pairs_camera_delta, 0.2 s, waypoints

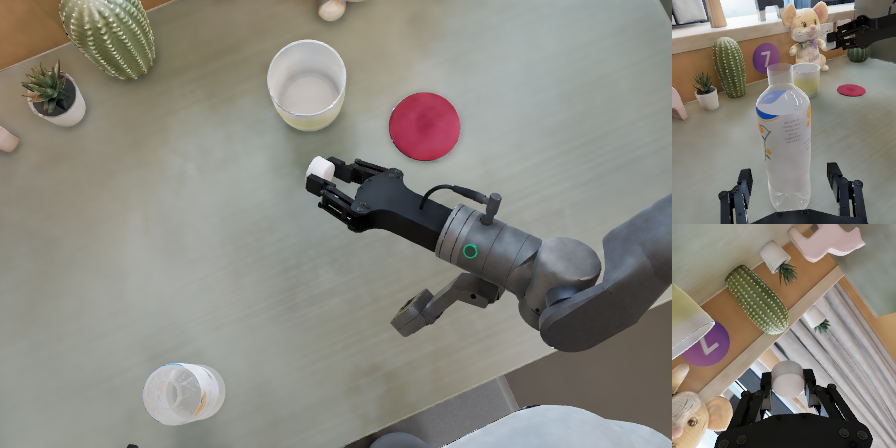R -9 -48 875, -85 -41 32, -51 51 -69, 30. L -170 242 875, 13 -94 32, 99 13 -2, 72. Camera 1038, 0 -18 -98

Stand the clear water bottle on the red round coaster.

R: position x=+2 y=-2 z=+0 rotation rx=+1.8 ry=-1.3 rz=-0.2 grip=-30 | L: position x=+0 y=+1 z=+12 rotation rx=-1.6 ry=-0.1 rz=-0.6
